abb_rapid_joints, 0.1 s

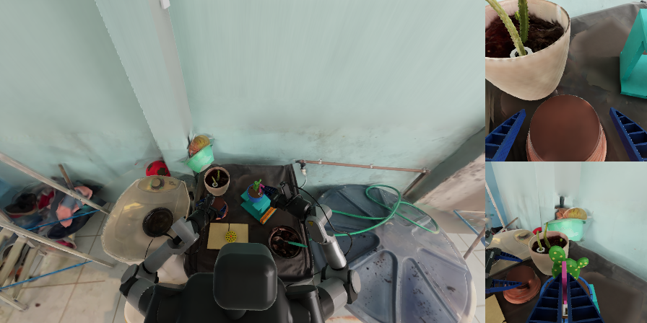R joints -28 -50 -8 -120 97 -54 73, 485 -120 264, 65 74 -18, 76 -65 2, 5. L joints -24 47 -19 -127 -153 -58 -116, 496 128 88, 80 -38 -46, -43 -90 -1, 101. Camera -51 -15 1063, 67 0 -75, 2 -100 1
T_ROB_R: MoveAbsJ [-28.0,-50.2,-8.1,-119.6,96.6,-54.0,72.9], vmax, fine, tool0;
T_ROB_R: g_MoveTo 4.6;
T_ROB_L: MoveAbsJ [-23.7,47.4,-18.8,-127.5,-152.8,-58.0,-115.9], vmax, fine, tool0;
T_ROB_L: g_MoveTo 101.2;

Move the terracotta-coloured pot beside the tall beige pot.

T_ROB_R: g_MoveTo 0.0;
T_ROB_L: MoveAbsJ [-19.7,54.1,-16.0,-128.6,-140.2,-47.0,-109.5], vmax, fine, tool0;
T_ROB_L: g_MoveTo 98.1;
